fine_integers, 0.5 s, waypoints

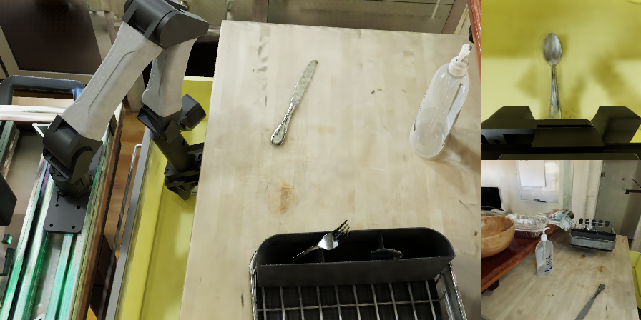R 170 145 -202, 43 -16 -89, -5 -99 16, 41. Camera 357 -538 1001, -5 54 -84, 100 9 0
16982,14515,-20163,29020,-203,6558,4093

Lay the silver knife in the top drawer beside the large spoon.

15731,14529,-19290,29245,-185,5561,4048
